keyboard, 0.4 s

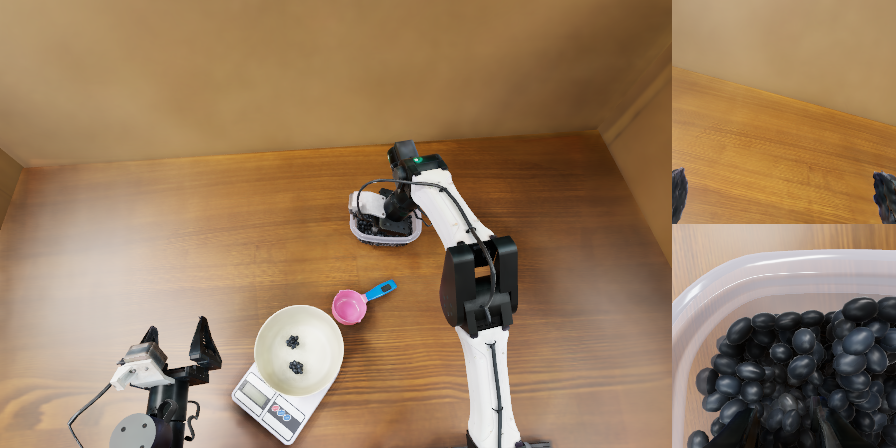R 90 821 423, -34 94 1, 6 2 100, 21. L -274 670 156, -10 8 99, 96 -25 11, 88. Camera 865, -1 88 47, 100 1 0

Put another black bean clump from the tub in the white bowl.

R> a1 r30 w8 i4 j1 x2
